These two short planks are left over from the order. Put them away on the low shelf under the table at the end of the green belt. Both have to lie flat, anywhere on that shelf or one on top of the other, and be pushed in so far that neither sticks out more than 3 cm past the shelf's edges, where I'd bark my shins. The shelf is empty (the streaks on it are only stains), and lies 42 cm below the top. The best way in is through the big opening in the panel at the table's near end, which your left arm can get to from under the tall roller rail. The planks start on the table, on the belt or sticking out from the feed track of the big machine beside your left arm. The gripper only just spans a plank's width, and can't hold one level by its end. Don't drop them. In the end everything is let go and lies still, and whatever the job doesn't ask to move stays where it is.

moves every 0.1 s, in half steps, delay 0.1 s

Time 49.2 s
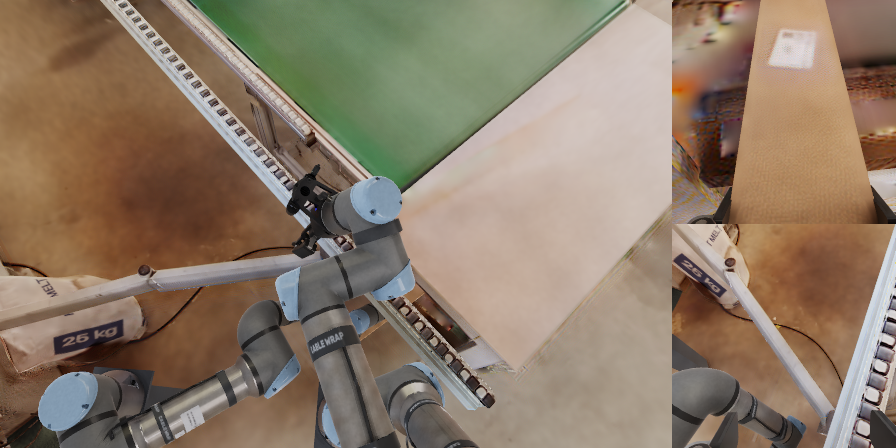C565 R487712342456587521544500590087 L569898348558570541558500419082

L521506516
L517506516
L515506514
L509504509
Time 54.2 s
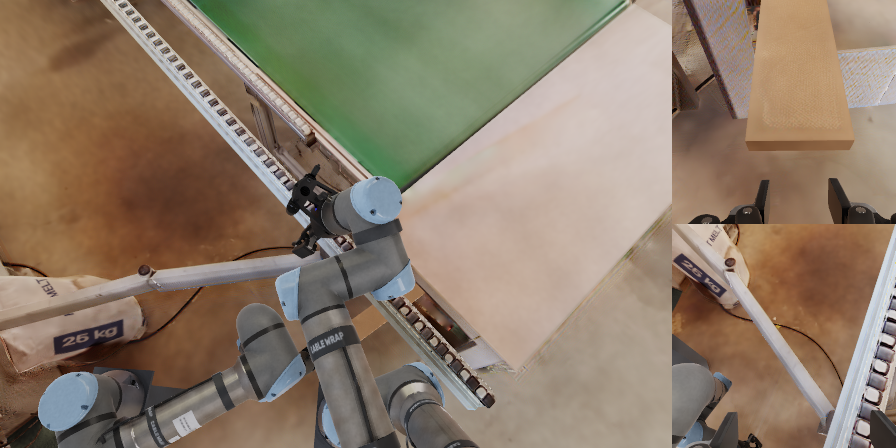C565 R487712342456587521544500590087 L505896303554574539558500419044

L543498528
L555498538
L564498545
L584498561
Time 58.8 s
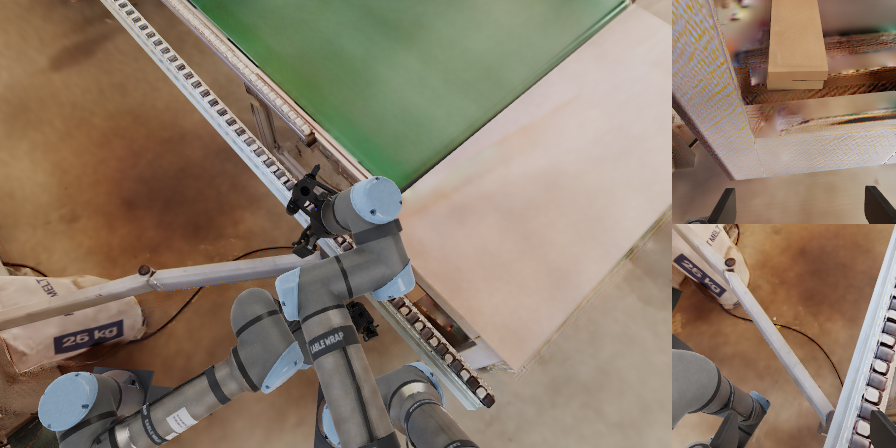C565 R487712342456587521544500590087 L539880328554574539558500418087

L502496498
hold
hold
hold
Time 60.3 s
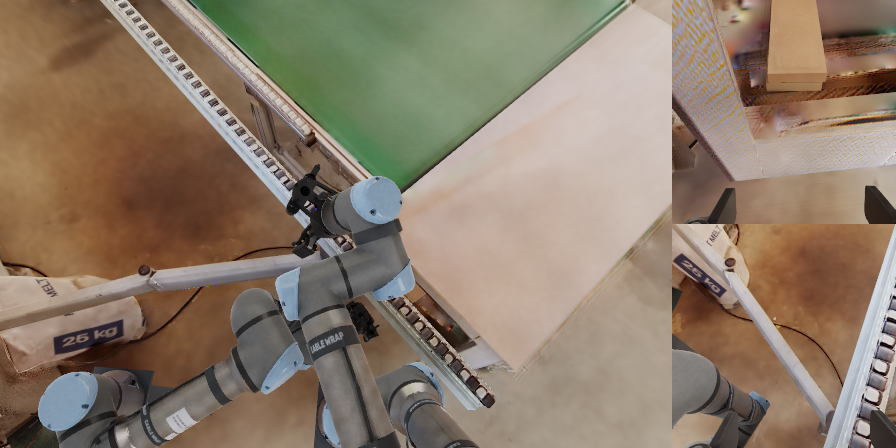C565 R487712342456587521544500590087 L539879328555574539558500418087

hold
hold
hold
hold
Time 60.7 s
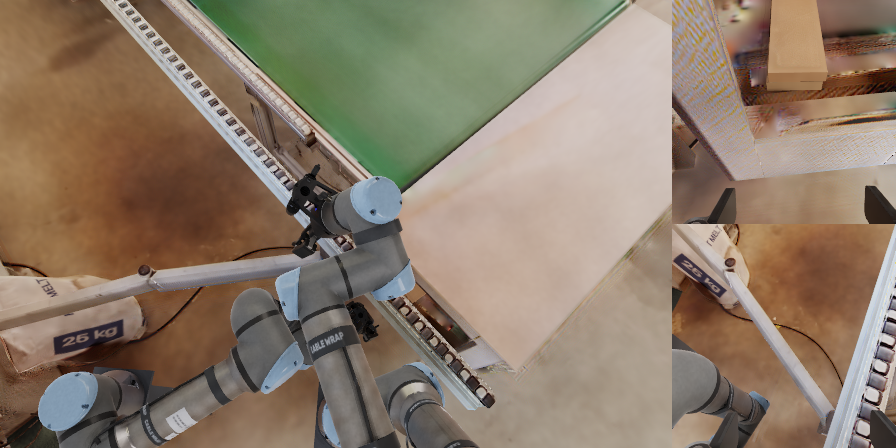C565 R487712342456587521544500590087 L539879328555574539558500418087

hold
hold
hold
hold
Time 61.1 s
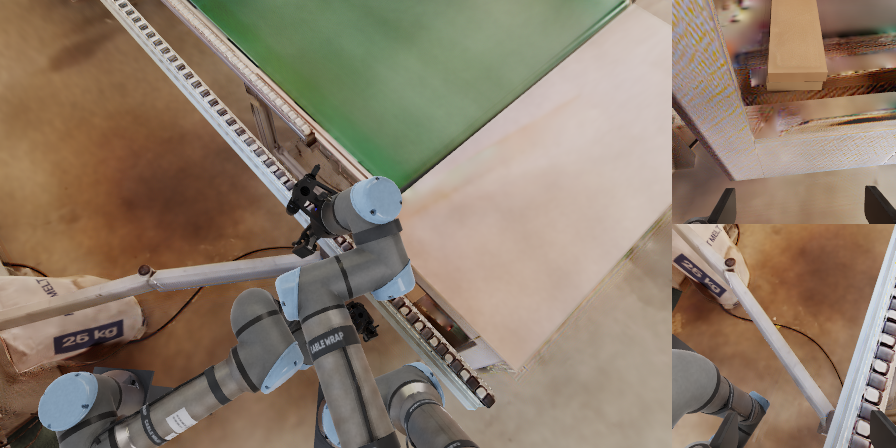C565 R487712342456587521544500590087 L539879328555574539558500418087

done
